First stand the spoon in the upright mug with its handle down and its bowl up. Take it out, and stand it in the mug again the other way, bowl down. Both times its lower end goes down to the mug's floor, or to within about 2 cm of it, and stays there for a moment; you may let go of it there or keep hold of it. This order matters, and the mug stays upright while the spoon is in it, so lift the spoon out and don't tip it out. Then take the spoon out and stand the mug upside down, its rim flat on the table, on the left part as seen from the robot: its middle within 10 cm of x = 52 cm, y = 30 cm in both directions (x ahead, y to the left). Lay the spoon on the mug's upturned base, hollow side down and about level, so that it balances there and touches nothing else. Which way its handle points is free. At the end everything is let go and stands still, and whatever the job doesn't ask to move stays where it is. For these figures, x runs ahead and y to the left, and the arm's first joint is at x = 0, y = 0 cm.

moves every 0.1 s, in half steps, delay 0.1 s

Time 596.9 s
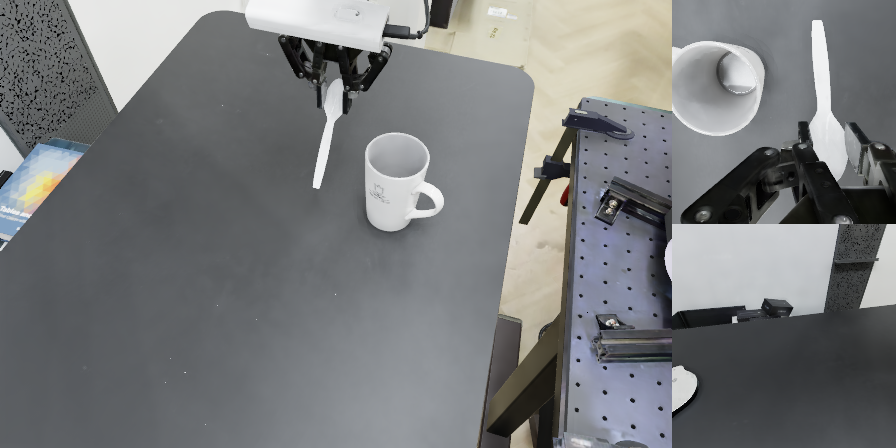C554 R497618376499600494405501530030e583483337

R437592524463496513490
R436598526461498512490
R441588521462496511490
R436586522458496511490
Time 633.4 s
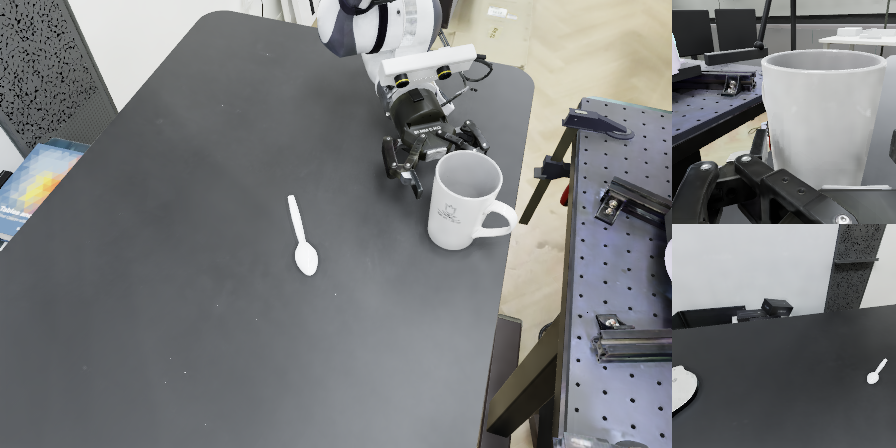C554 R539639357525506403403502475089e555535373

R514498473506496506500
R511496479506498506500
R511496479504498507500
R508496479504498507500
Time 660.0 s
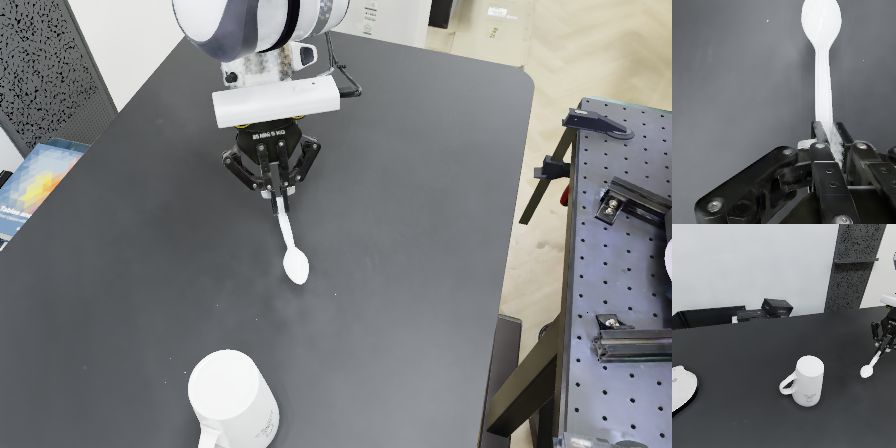C554 R479643352510590457403498474011e555506341

R477404395505504497490
R480396400505504497490
R482390404505504497490
R483396405504504495490
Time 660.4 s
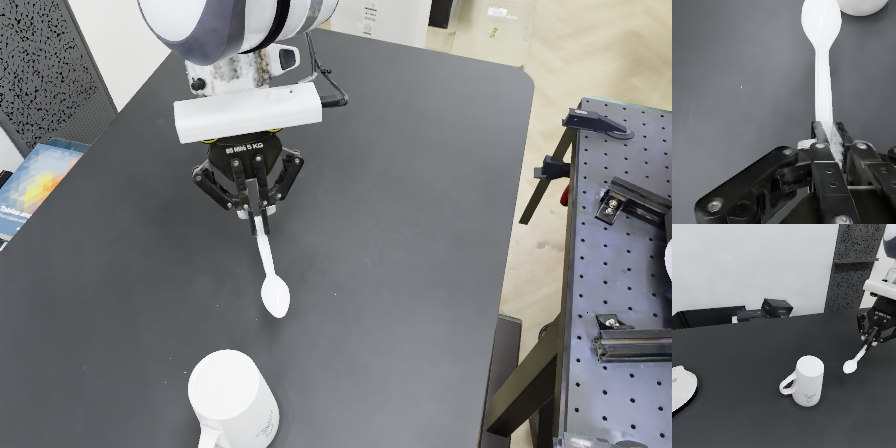C554 R474631336510590457403498475011e559499335

R483402405504504495490
R482428408505504497490
R484452414505504497490
R484470423505504497490
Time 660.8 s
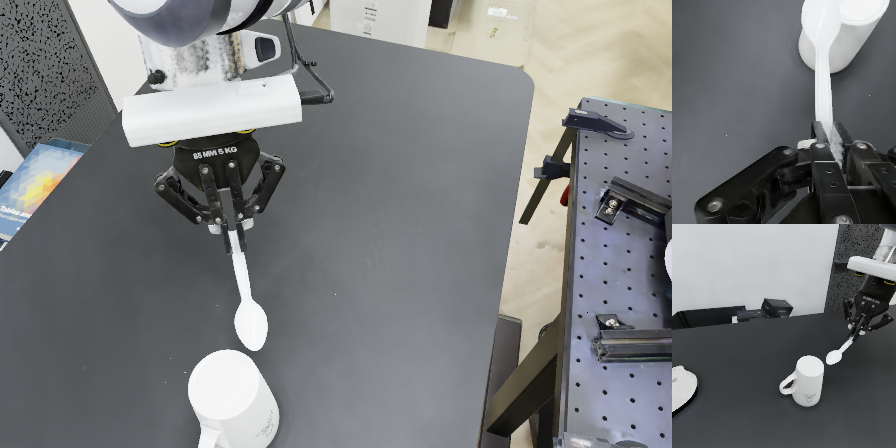C554 R471618320509589456403498475011e564494330

R490484452507504496490
R487492463507504496490
R482494469506504499490
R479496468506504499490
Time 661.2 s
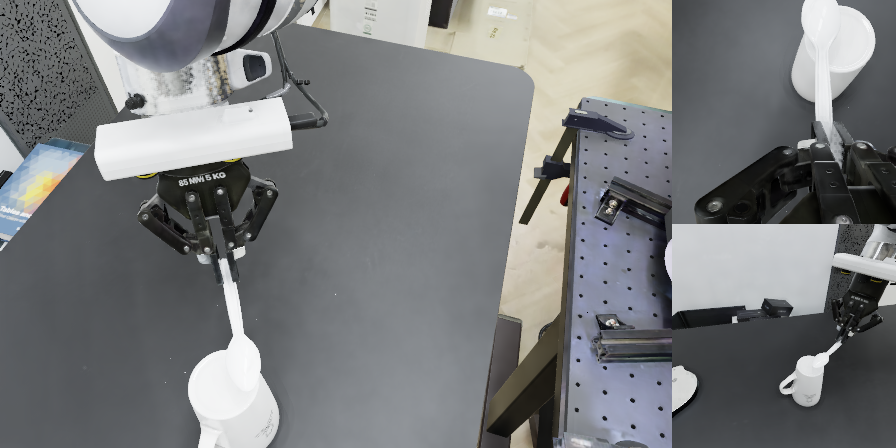C554 R471616311511589456403499474011e565493327

R477496469507504500490
R475496473507506500490
R472498477507506500490
R472498480507506500490
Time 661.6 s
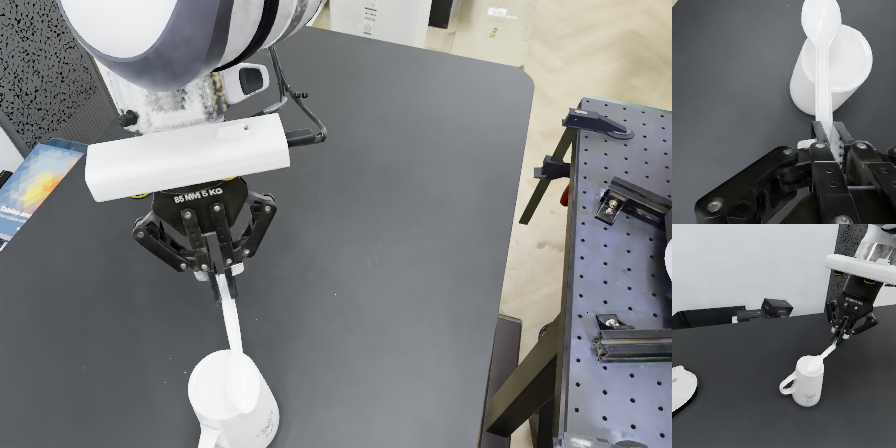C554 R471616306512589456403500474011e565493326

R471498482505506501490
R468500482505506501490
R469500483505504501490
R469500488505504501490
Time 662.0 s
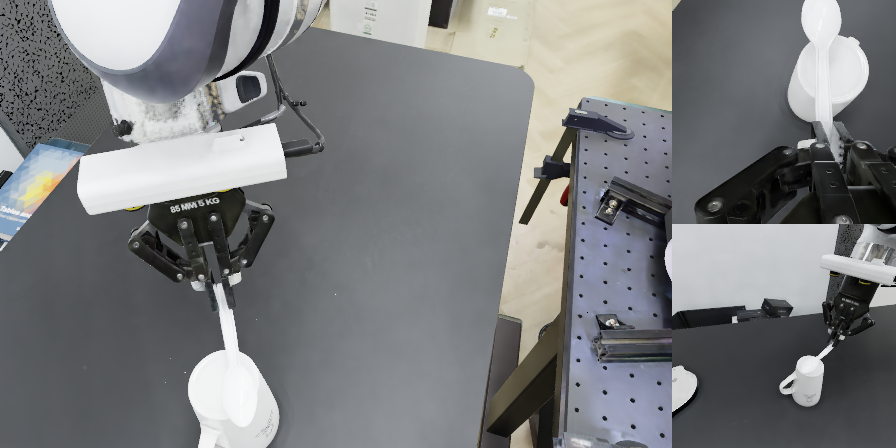C554 R471616303512589456403500474011e565493325

R470502492505506501490
R470502497505506501490
R471504499505506501490
R476504498505504501490
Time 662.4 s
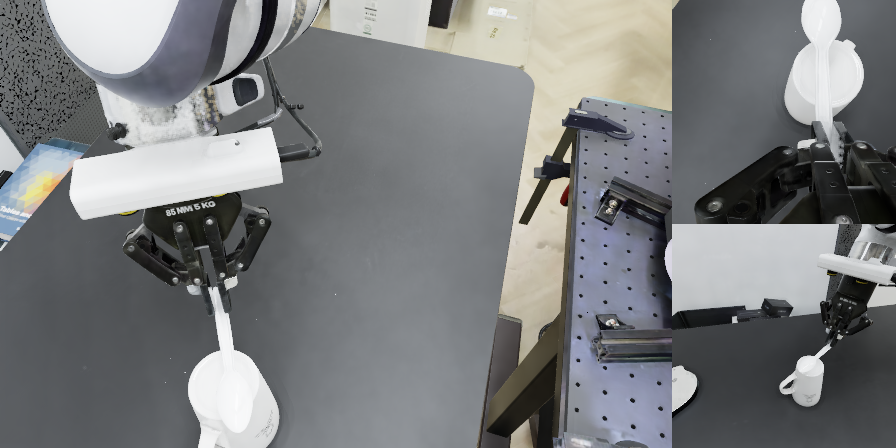C554 R470616303511589456403500475011e564494325

R483504499
R490504499
R496502500
hold
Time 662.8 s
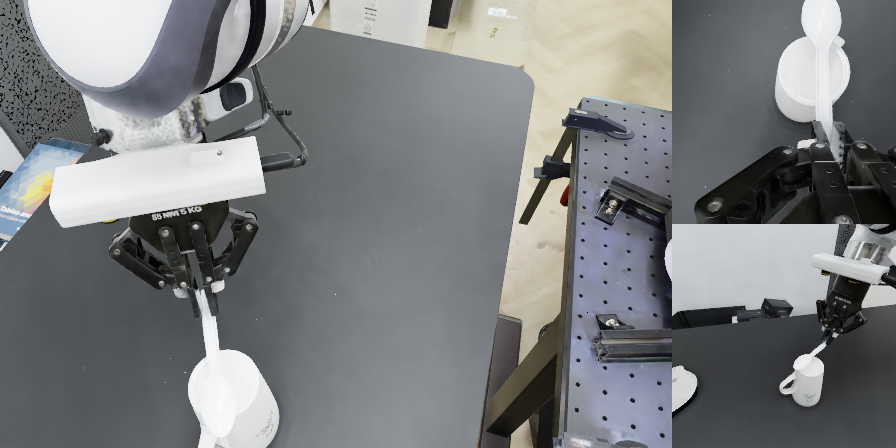C554 R467616302510590458403500477011e563495324

hold
R504498502
R504498502
R504498502
R504498502
R504498502
R504498502
R504498502
R505510501
R507518500
R509526499
R508530498
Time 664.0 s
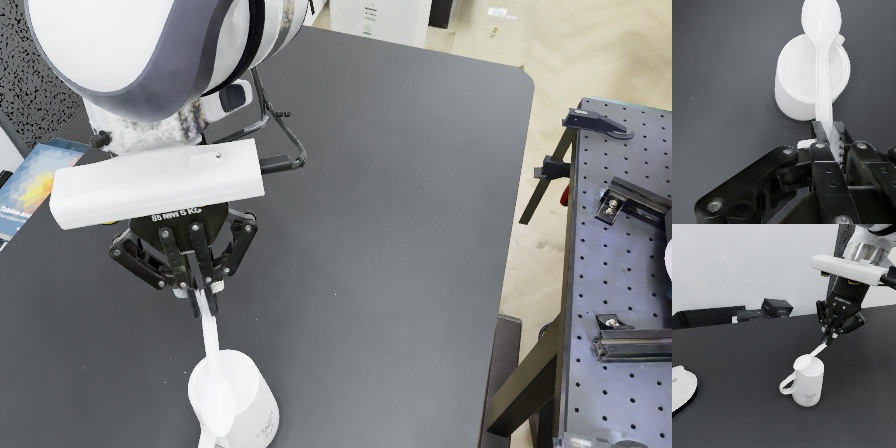C554 R467617302510590458403500477011e563495324

R507530496
R504528495
R503526493
R500524493
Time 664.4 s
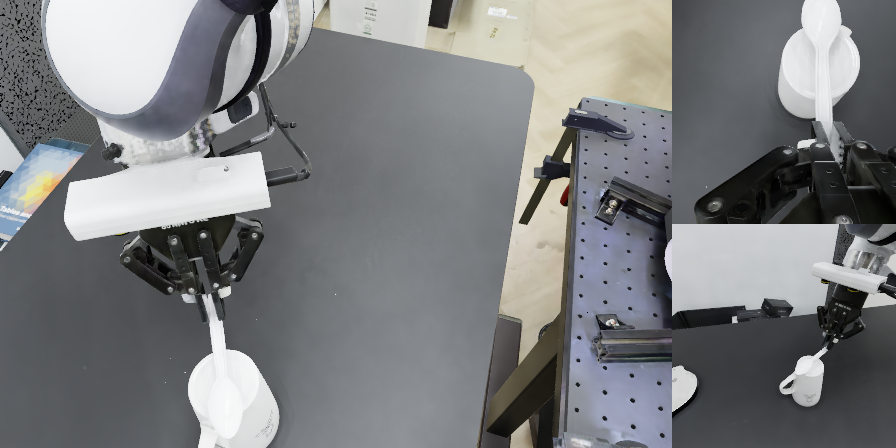C554 R468620303511591459403501478011e562496324

R500520493
R500514493
R500510493
R499506494
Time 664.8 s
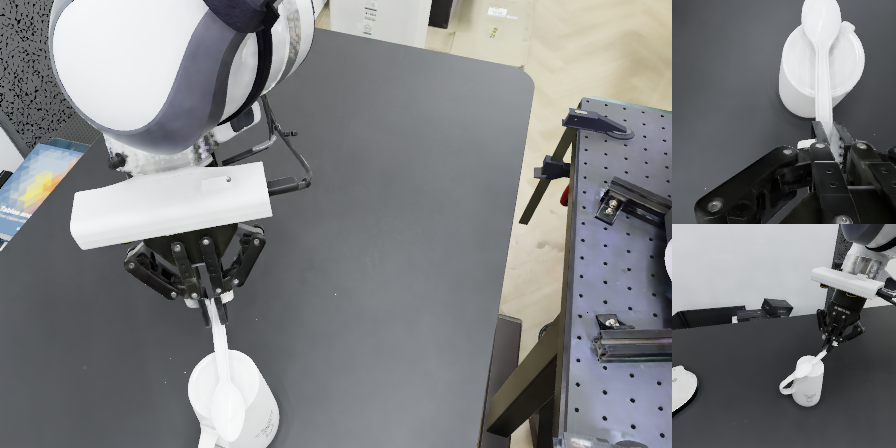C554 R468623303511591459402502478011e561497324

R499506494
R499506494
R500504496
R500502496
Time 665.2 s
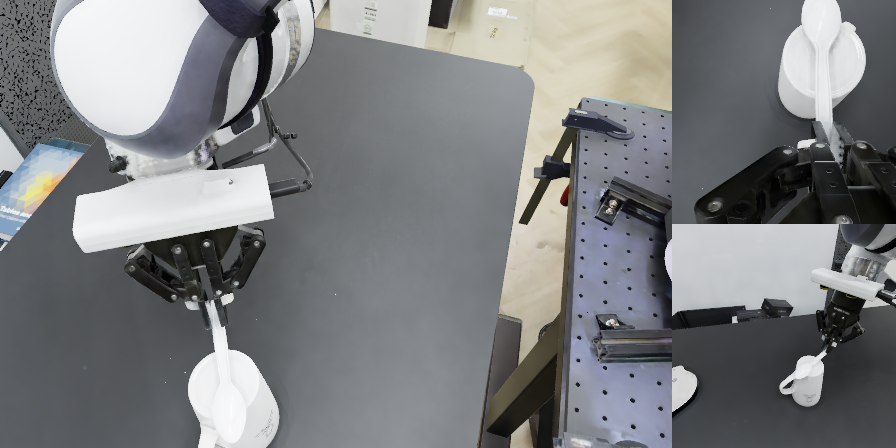C554 R468623303511591459403501477011e561497324

hold
hold
hold
hold
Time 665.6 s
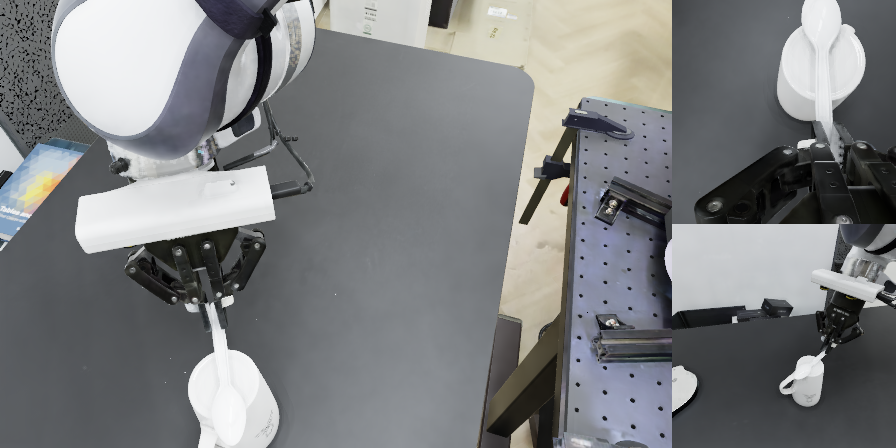C554 R468624302510590458403500477011e561497324

hold
R500498500500500500522
R500498500500500500522
R500498500500500500522
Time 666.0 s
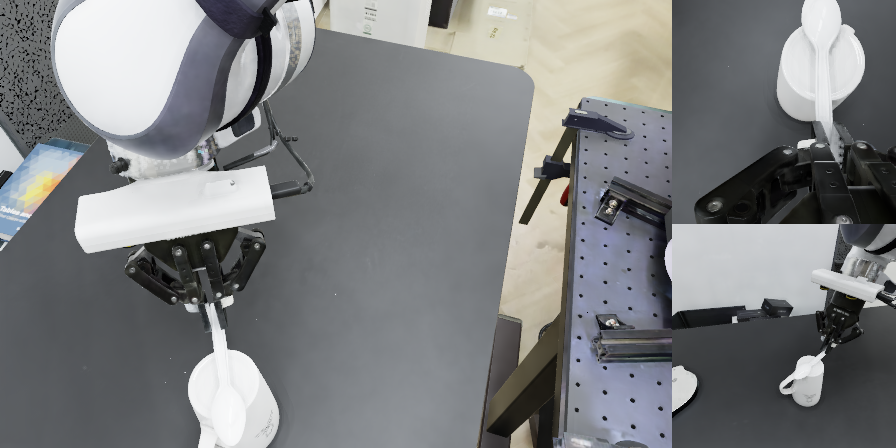C554 R468624302510590458403500477015e561497324

R500498500500500500513
hold
hold
hold
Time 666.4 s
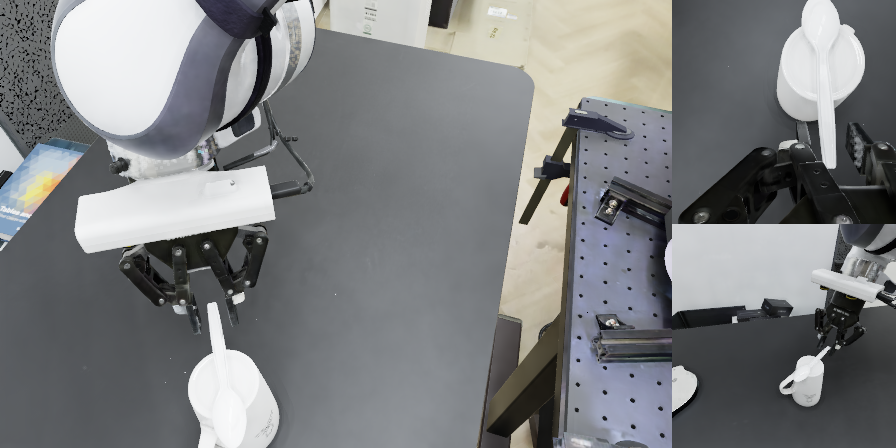C554 R468623302510590458403500477033e561497324

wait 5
R500474500
R500450500
R502416496500500500540
R508390493501500497540
R514370489501500495540
R516360488503502493540
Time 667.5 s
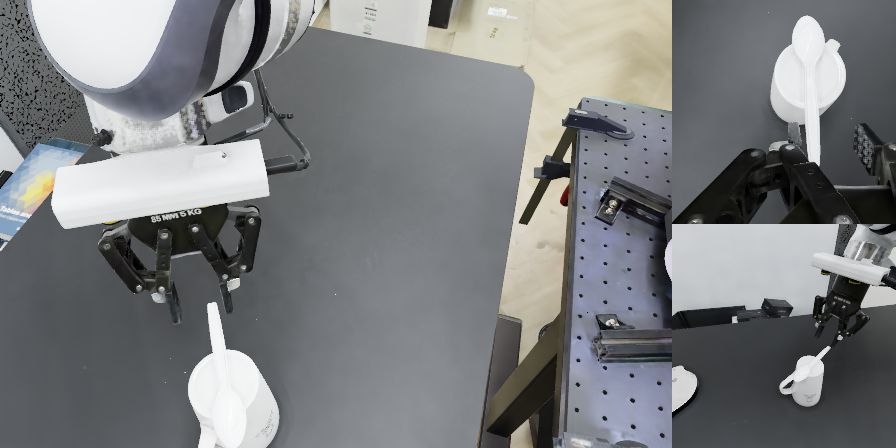C554 R466613301508590457403497476049e565494324

R516400495506502494535
R517442501506502494526
R516482504507502491516
R517506506507502491507
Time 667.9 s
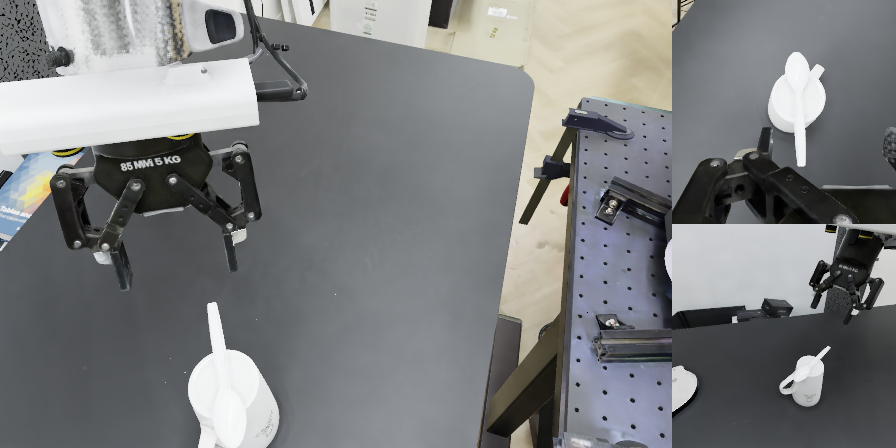C554 R466597299507589456403496476085e571488324

R516512507507502491500
R513510506507500491500
R509506504505500492500
R504502502
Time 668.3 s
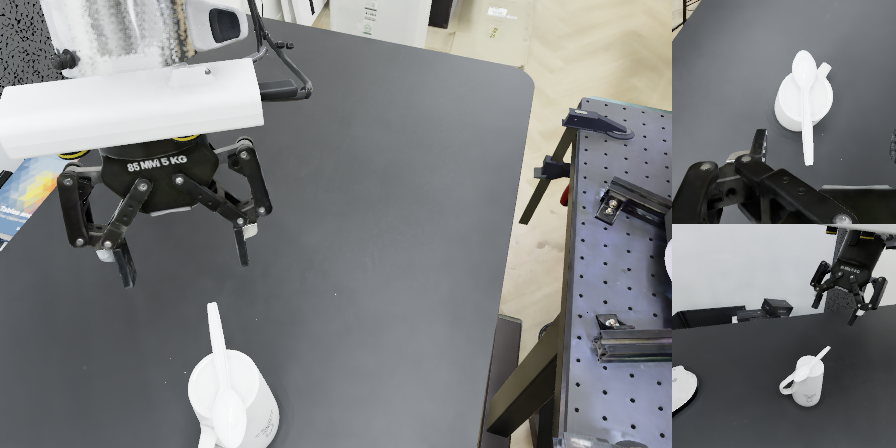C554 R468598299509590457403498476089e572488324

hold
R496500500
R494500501
R494500501
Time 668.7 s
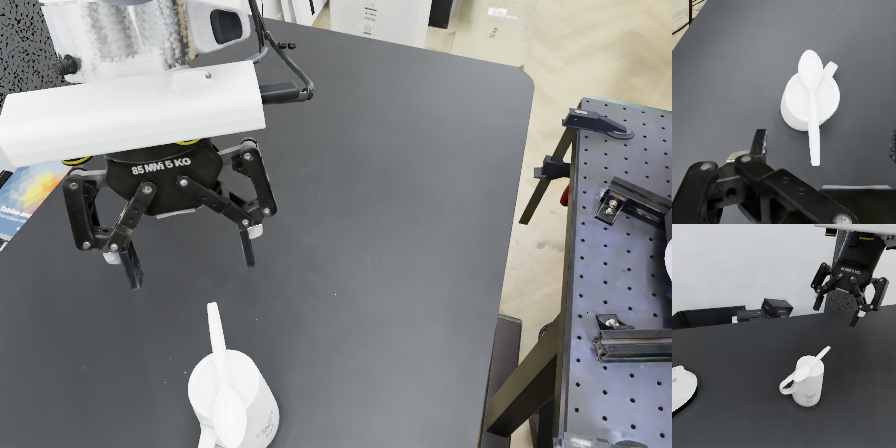C554 R469598299510590458403500477089e572488324

R494500501
R496500500
hold
hold
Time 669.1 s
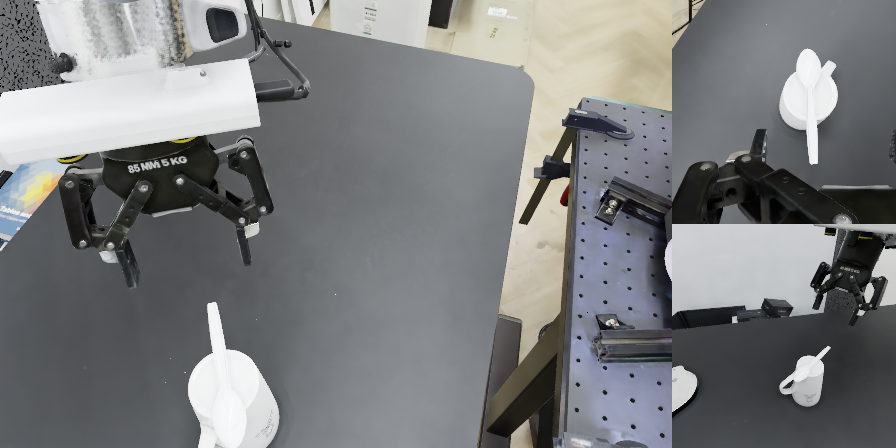C554 R468598300510590458403500477089e571488324

hold
hold
hold
hold
